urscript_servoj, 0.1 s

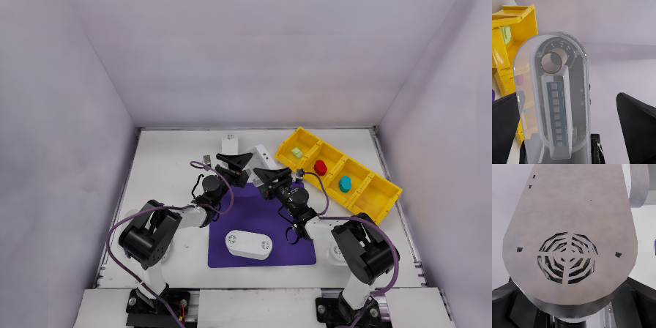R joints 32 104 41 61 -2 90, 395 -8 183, 83 56 -3, -3 -2 -100, 62. L joints -29 107 48 59 -2 -91, 441 28 191, 89 -46 -1, 2 1 100, 93. Camera -83 6 989, 55 3 -84, 4 -100 -1
servoj([0.5528, 1.8160, 0.7242, 1.0610, -0.0355, 1.5729]) # right
rq_move(88) # right
servoj([-0.5110, 1.8752, 0.8328, 1.0320, -0.0332, -1.5961]) # left
rq_move(4) # left

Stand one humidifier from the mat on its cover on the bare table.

rq_move(196) # right
servoj([-0.5261, 1.8898, 0.8540, 0.9910, -0.0564, -1.6081]) # left
rq_move(1) # left
